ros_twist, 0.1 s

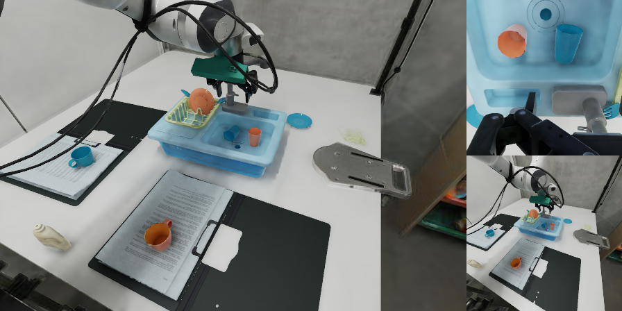R 828 -114 178, 23 1 -97, -3 100 0, 87. Camera 223 -369 559, 67 29 -69, 39 -92 0

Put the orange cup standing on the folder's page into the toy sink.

twist: {linear: {x: 0.000, y: 0.000, z: 0.000}, angular: {x: 0.03, y: -0.04, z: 0.00}}
gripper: {position: 0.088}
